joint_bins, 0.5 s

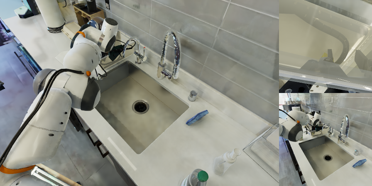R joints 4 62 18 -50 6 117 -76, 783 254 27, 2 37 -93, -100 10 2, 45. Camera 71 -327 762, 58 24 -77, 39 -92 0

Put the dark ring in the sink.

128 130 128 128 128 130 128 134
